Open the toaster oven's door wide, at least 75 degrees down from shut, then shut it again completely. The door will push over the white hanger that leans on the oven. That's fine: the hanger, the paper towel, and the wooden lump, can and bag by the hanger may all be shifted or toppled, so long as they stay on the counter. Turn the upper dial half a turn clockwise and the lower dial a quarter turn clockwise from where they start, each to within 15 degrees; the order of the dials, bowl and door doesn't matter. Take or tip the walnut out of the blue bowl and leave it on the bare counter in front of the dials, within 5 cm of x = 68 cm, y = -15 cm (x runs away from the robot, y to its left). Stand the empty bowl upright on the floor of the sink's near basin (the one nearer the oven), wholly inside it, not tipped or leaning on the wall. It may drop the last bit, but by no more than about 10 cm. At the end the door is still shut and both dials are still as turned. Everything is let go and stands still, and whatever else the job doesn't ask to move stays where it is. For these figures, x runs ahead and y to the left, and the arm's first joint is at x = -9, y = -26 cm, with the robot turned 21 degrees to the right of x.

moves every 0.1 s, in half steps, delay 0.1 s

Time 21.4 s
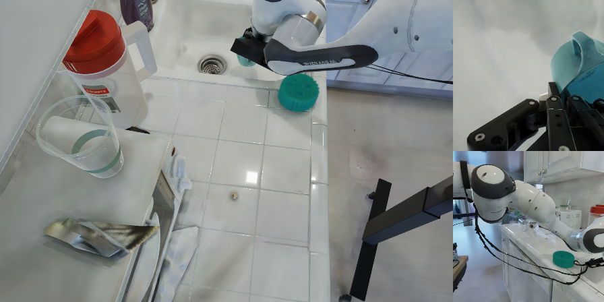C563 R530680433503591540412483545005e621580344

R486502498
R489502498
R493502498
hold
hold
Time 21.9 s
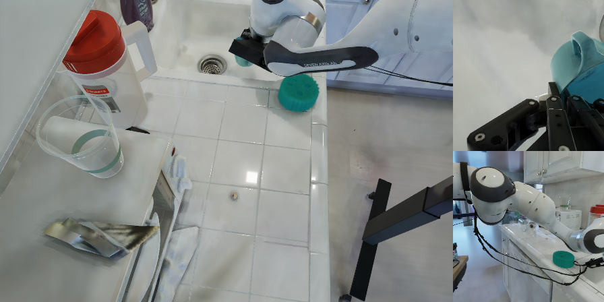C563 R528680433501591541412481544005e622581345

hold
hold
hold
R503500500499502498531
R502498499499502498531
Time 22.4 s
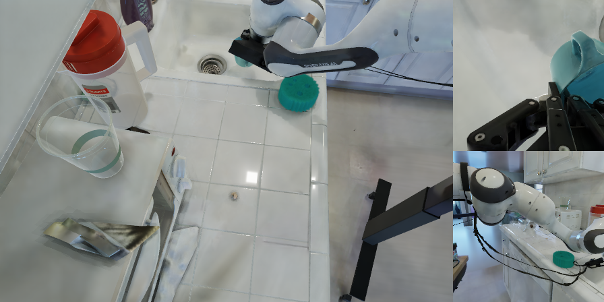C563 R528680433501591541412481544006e622582345

R500498500500500500528
R500500500500500500520
R502502499500500500511
hold
hold
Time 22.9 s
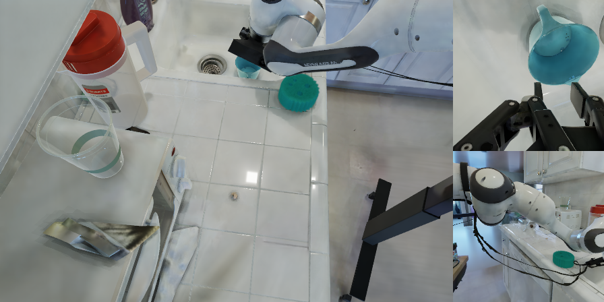C563 R528680433502591541412482544036e622581345

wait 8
R500460500500500500508
R500420500500500500508
R502380499500500500517
R508356497499498498511
R520348493498498497525
